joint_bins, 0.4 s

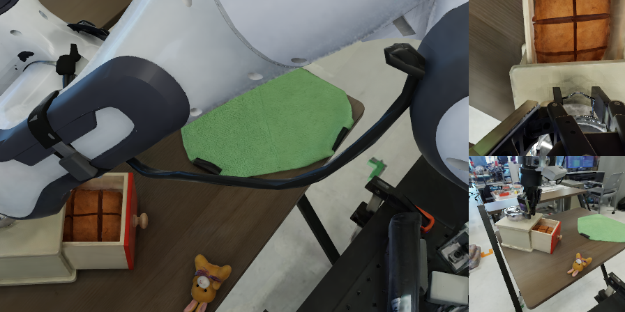R joints 13 41 6 -95 -1 143 -26, 676 232 132, 9 10 -99, -69 72 1, 36. Camera 236 332 816, 35 -39 -85, -74 -67 0

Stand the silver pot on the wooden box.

128 128 128 128 128 129 128 157
